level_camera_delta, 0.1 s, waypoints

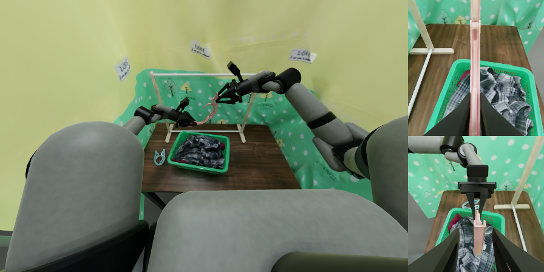R 61 246 465, -91 42 0, 1 2 100, 36. L -50 389 467, 89 45 -2, -2 -1 -100, 10. Base. Camera 677, 0 72 69, 100 0 0

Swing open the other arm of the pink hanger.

R499504501501500500490 L500500500499500500490 B500500500
